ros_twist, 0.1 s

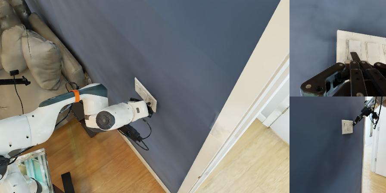R 672 94 417, 62 36 -69, -51 86 -1, 0. Camera 449 -453 1515, 18 47 -87, 94 -35 0

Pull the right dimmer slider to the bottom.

twist: {linear: {x: 0.023, y: 0.009, z: 0.002}, angular: {x: 0.00, y: 0.00, z: 0.00}}
gripper: {position: 0.000}
